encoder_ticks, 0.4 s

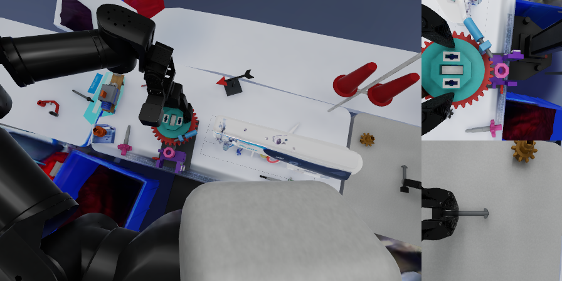R joints 76 -106 -27 -60 -91 27 27, 338 -682 47, 21 0 -98, 4 -100 1, 9. L joints -110 57 -126 -105 0 -42 -71, 320 234 193, -26 -1 -97, -6 100 0, 81. Camera 149 58 863, 20 5 -98, 24 -97 0
2911,837,1740,1369,1010,2353,2359,9,795,2698,617,854,2053,1568,1237,81

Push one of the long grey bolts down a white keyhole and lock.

2820,995,1705,1217,921,2309,2209,0,795,2698,617,854,2053,1568,1237,82
